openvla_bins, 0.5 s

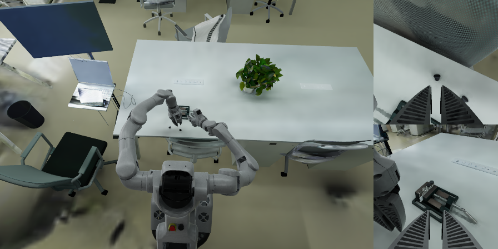R 26 -69 1528, -40 -27 87, 86 -44 26, 24. L -66 -3 1560, 14 53 83, -91 40 -10, 18. Camera 1448, 1 -48 -88

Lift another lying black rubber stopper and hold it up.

144 142 116 131 119 115 52 129 136 142 128 128 128 38
